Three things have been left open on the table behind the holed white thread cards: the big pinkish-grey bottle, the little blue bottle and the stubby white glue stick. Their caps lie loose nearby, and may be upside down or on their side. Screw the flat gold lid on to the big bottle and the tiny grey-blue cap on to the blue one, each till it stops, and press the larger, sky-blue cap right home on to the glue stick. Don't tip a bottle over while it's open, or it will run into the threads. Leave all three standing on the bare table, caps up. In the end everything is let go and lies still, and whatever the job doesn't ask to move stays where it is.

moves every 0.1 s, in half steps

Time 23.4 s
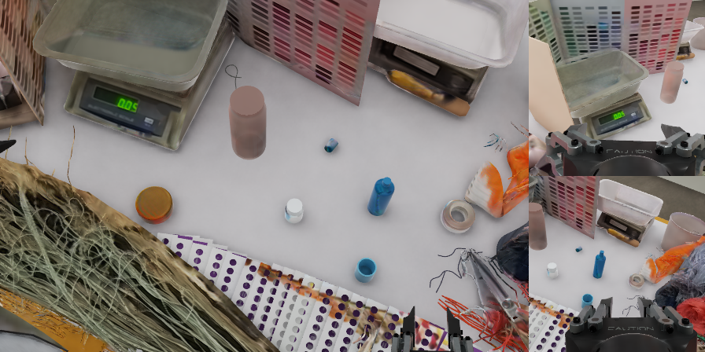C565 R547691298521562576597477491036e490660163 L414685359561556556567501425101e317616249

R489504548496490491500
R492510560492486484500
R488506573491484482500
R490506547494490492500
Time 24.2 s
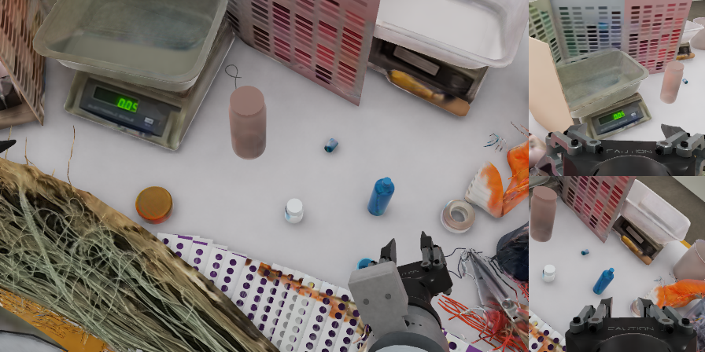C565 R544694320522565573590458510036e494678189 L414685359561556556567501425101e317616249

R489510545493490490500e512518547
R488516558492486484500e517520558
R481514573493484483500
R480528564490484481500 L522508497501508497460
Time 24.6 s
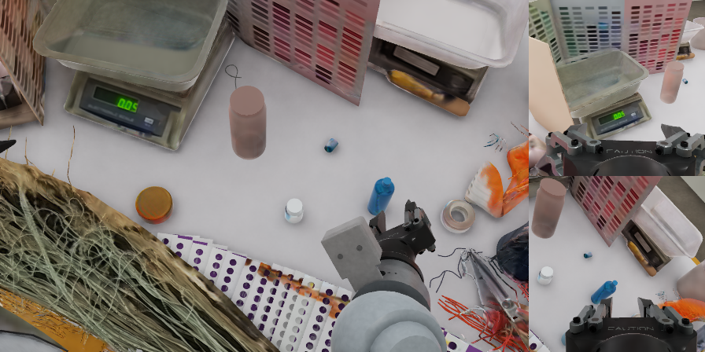C565 R542696330523566571584449520036e498681199 L414685359561556556567501425101e317616249

R474540555488482479500e503512548 L547518495501514497460
R475538545491484482500e482514541 L545520496501514497462
R469542544490484485500 L547520495501516497481
R472546545487480477500 L554524495501518497493
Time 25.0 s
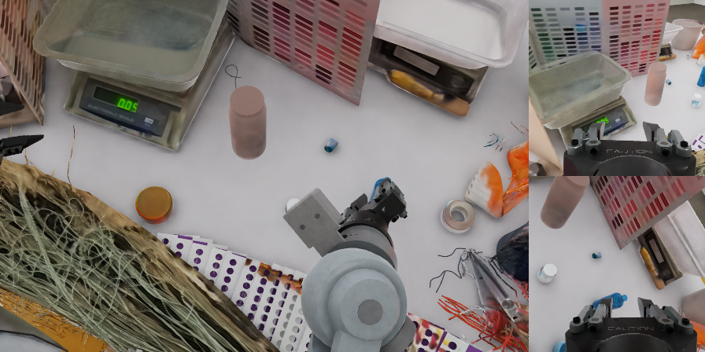C565 R536705342525568569571439535036e500683208 L425689358569554548557500418055e315620261

R479536530492486484500 L541516497501512497500
R481534529491484482500e497504524 L541520497501514497500
R479540538488480474500e503504534 L554524495501518497500
R470544542485476474500 L560526493501520497500
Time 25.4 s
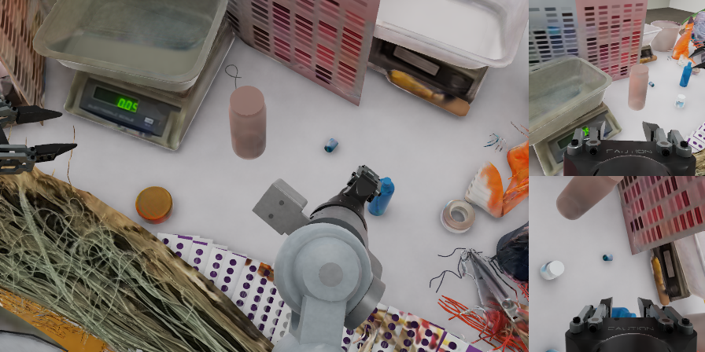C565 R532712348527569567554432549036e502684213 L436693357576552540547499412054e315624274

R476542535484476472500 L559526495501520497500
R481536532486478471500 L556528494501518497500
R479534530486476471500 L553526493501518497500
R482532527484476472500 L552526495501518497500
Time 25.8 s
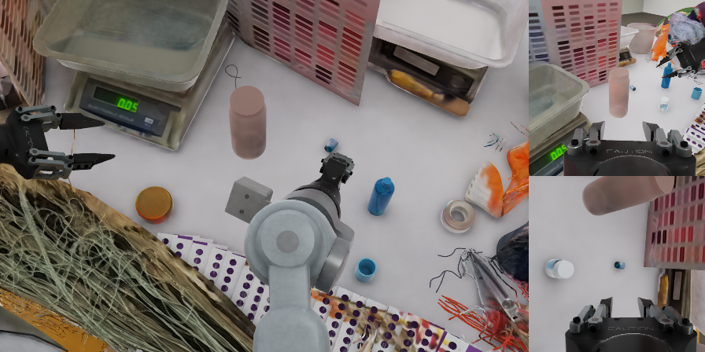C565 R528719355531570565530428563036e509683219 L448698356582549529534499406054e317629288

R487528523484478472500 L550524496501516497500
R488526522486476471500 L549526494501516497500
R487524520486476471500 L547524495501516497500
R489522517484478472500 L544522497501514497500
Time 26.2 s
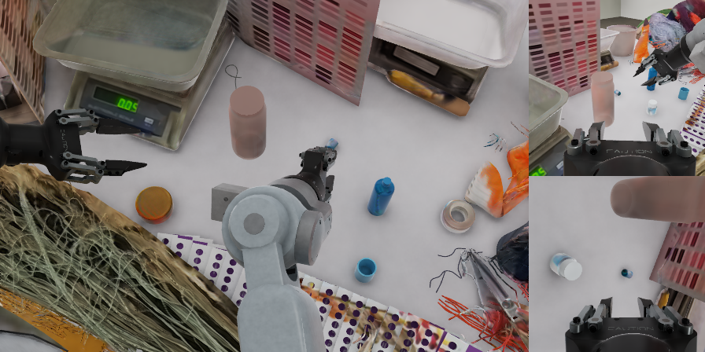C565 R526724359534570563503432574036e514681225 L459702355586547519523499403054e322637297

R489518517486478471500 L543522496501512497500
R496516515486476471500 L541522497501512497500
R493518512484476472500 L538520496499512498500
R496514512486478471500e537482531 L535520498499512498500
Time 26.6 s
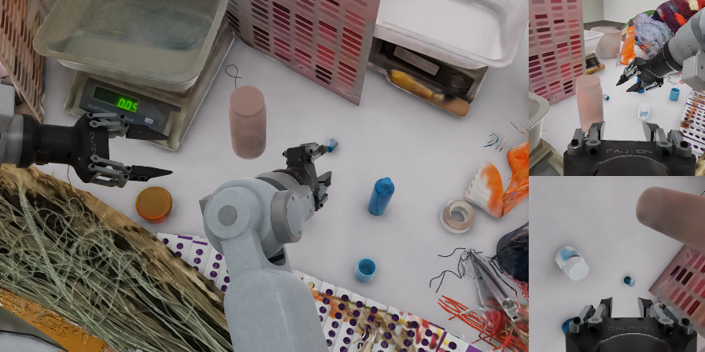C565 R524726362538569562477442578036e519679231 L468705354589545511513499401054e328646301

R493514512486478471500e535482532 L535518498501510497500
R499512510485476469500 L533516500501510497500
R497510509486476471500 L531514496499510498500
R500508507486478471500 L529514500500508500500
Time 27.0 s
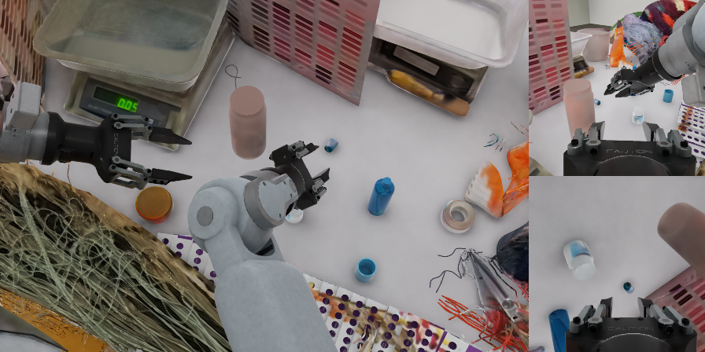C565 R523728364542567562453458578036e524676236 L474708353590544505506499400054e334652304

R499508506487480473500 L525514498500508500500
R501506504493488483500 L513508498
R502506503492488484500 L512508499501502497500
R502506503488484479500 L516506499501504497500
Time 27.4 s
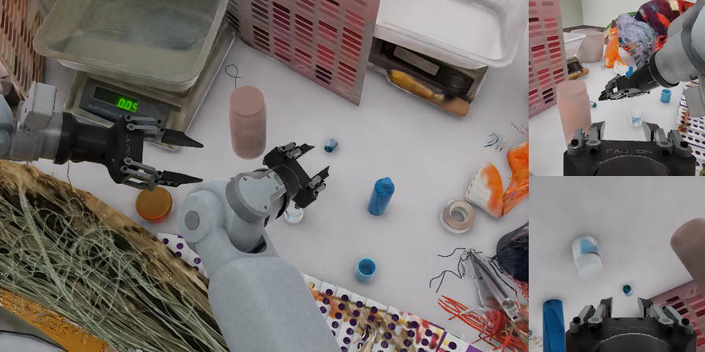C565 R523729365545565562439471574036e527675239 L478709353590543501502499400054e337655306

R501504504492486481500 L513508498
R501506504491486482500 L510506501500504500500
R501506504490484481500 L511506498
R502502506492486481500 L510504501500502500500
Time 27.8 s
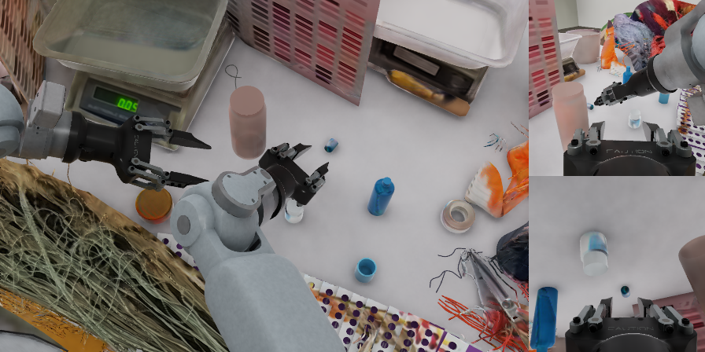C565 R523730366546563563428485568036e529673242 L480710353591542499500499400054e339657307

R501506504489482476500 L509506499
R501506504486478471500 L507506500500502500500
R502504503492488484500 L504504499
R503502501 L500502500
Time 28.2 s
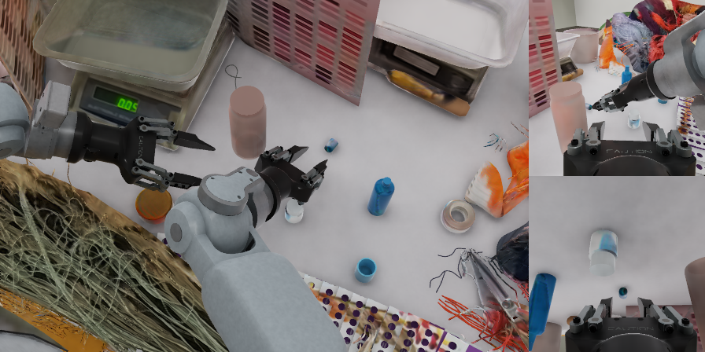C565 R522730367548560564420499560036e530672244 L481711353591542498499499400054e340658307

R504500499
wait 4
R517518518
R532536537499500498500
R541544544
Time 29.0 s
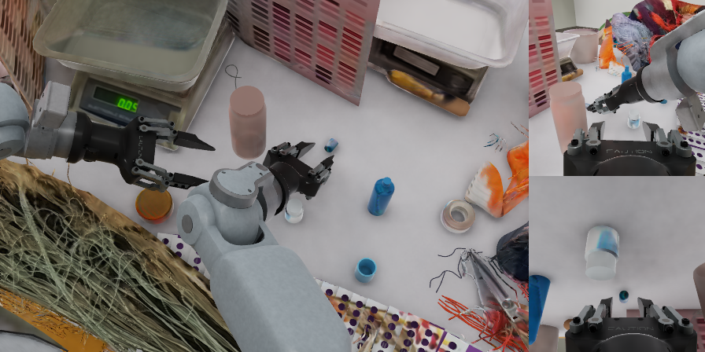C565 R525734371548560564420500560036e530671246 L481711353591542498498499400054e340658307

R527526526499500498470
R512508507499500498470
R498500501500500500480
R498500501500500500493
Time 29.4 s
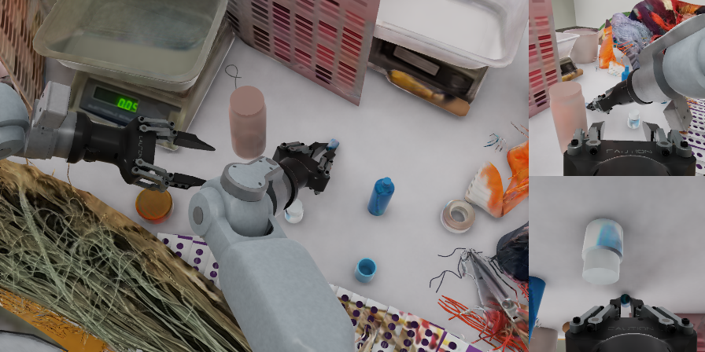C565 R529737374548560564420501560014e529671249 L481711353591542498498499400054e340658307

R498500501500500500493
R498500501500500500493
R497486499
R497474499
R498450501498502508490 L525494498
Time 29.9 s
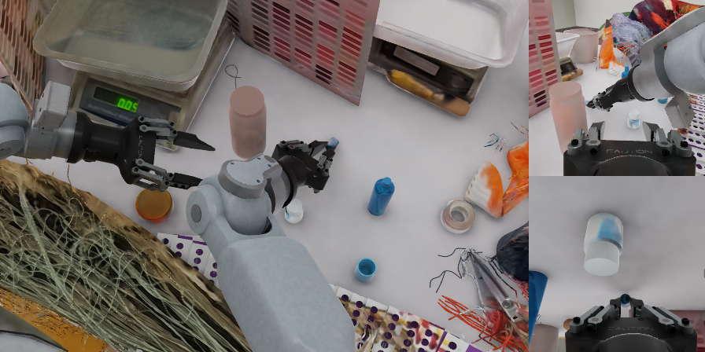C565 R528735374549560563420501560014e530671249 L481711353591542498498499400054e340658307

R502438499496506515490 L549490494
R506422501496510519490 L553484493
R503420498491512523490 L547486495
R503430501493510519490 L537490497
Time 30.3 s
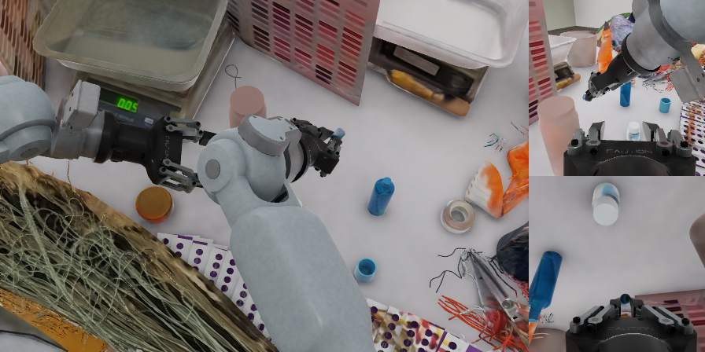C565 R529724371544571555425495566014e532669250 L490709352590543498498499400054e347663309

R502428503494510521490 L538490496
R501430494489512527490 L541492497
R505438504496510519490 L532492498
R509452496496510519490e522476519 L532498498
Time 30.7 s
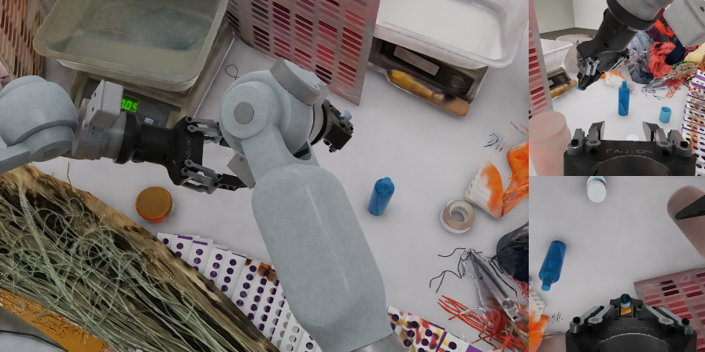C565 R529711370534582546433487573014e534665255 L498708351591542498498499400054e353667310

R510464479487512528490e543458522 L539502498
R532460476487516528490 L544504495
R537480468488518529490 L539510498
R545494463486518526490 L538514499
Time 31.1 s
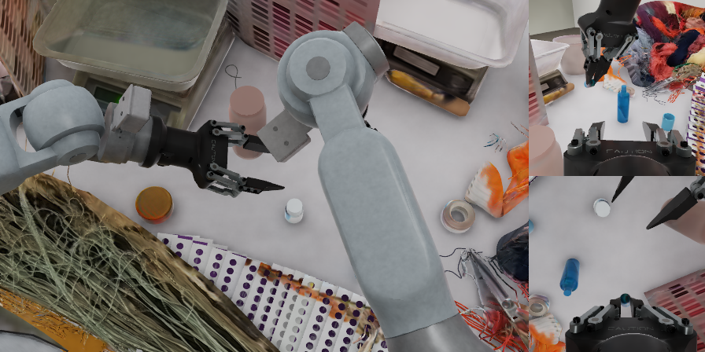C565 R533707363518592534445481581014e546654256 L507709350591542498498499400054e360671311

R536498464486516529490e555442490 L538518499
R534496468486516529490e547446491 L535520498
R536498471484518527490 L532520498
R528498477486518529490 L531520499
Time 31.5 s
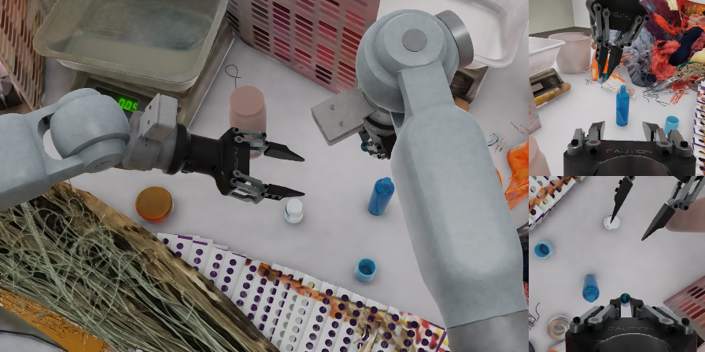C565 R537707356500597522459480589014e554645255 L514713349591542498498499400054e366674311

R525498476486518529490 L529518500
R526498478486518529490e529454500 L526516500
R526502481486516529490 L524514501
R527502482484518527490 L524512501
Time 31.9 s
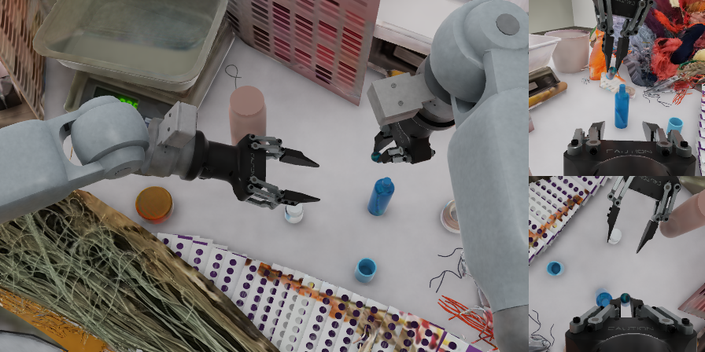C565 R540706352482597514472481594014e558639255 L519716348591542498498499400054e371676311

R518502483484518530490e517458511 L522512500502502499500
R518502491489510517490e517460508 L513508501
R523506492490510514490 L510508501
R508506490488512522490 L513506501
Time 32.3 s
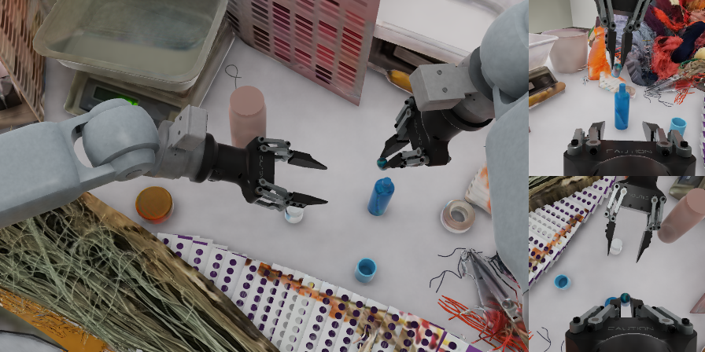C565 R541707350464593507485487598014e560632257 L522718348591542497497499400054e374676312

R512508492491512516490 L512504499
R513508494491510516490 L508504502
R503506493489510524490e504464524 L510504501
R514508493489512517490 L508502502
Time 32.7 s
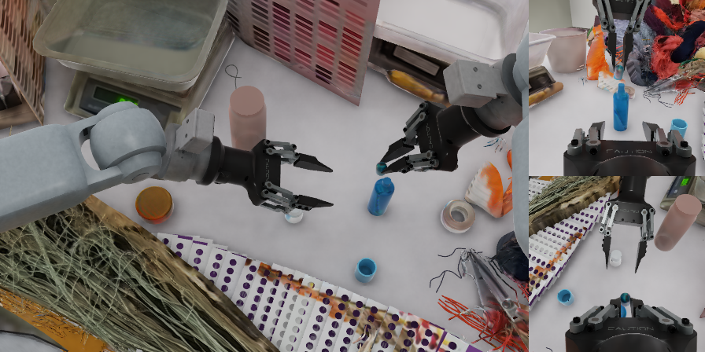C565 R541708348451587504494492599014e561627261 L524719348591542497497499400054e376677311

R521508491488514518490 L507502503
R506506491486514529490e493446548 L507500503
R519510492489510512490 L506500501
R530510495494504494490
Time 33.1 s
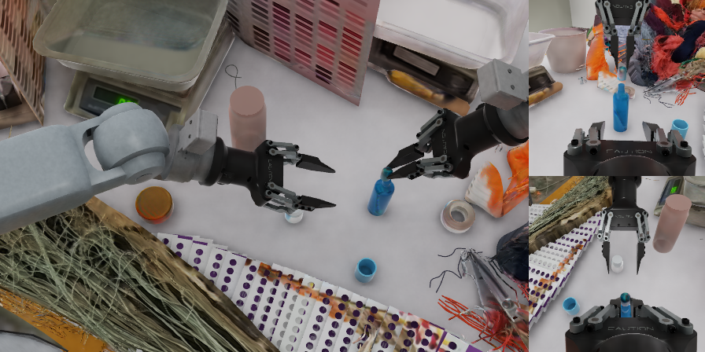C565 R543708347440580502502499600014e560620267 L525720348591542497497499400054e377677312

R504500499
hold
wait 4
L527510501
L554522502500498500500
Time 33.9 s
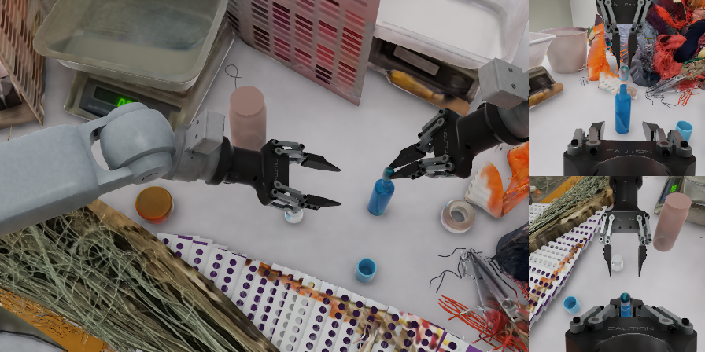C565 R543708347441580502502499600014e560620267 L529720348591542498498500400054e380678312

L560526501
L534524501
L527520504
L528520503
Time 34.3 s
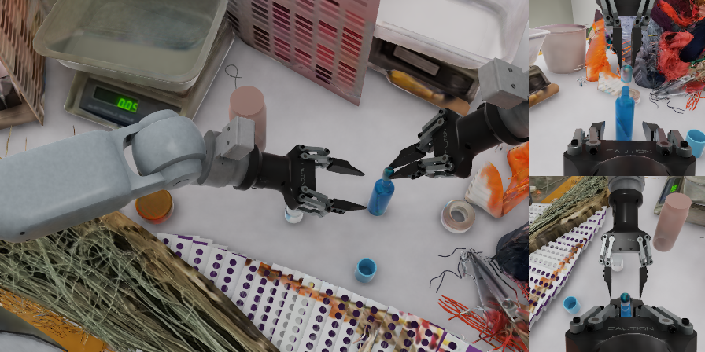C565 R543708347441580502502499600014e560620267 L536724349591542498498500400054e389679312

L529516497
L522516500
L517512501e514494514
L513508501e509492518
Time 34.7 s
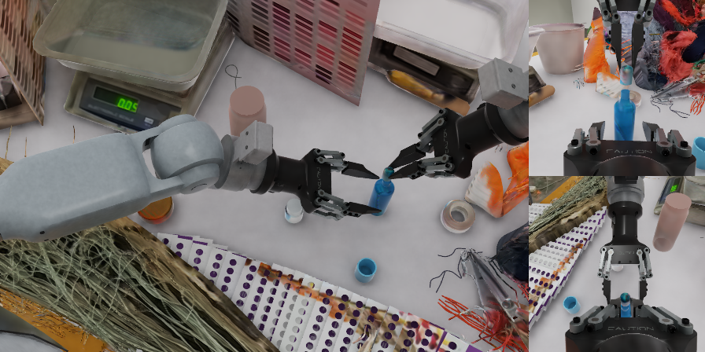C565 R543708347441580502502499600014e560620267 L543726348591541498498499400054e394679314

L508510502
L507512503
L510506501
L511506498
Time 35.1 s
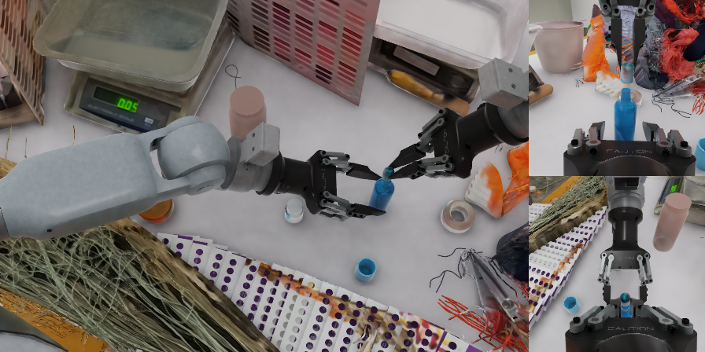C565 R543708347441580502502499600014e560620267 L544728348591542498498499400054e396679315

L510506501
L504504499498500501462e502494513
L500500500498498501462e496494512
L495502503501500502473
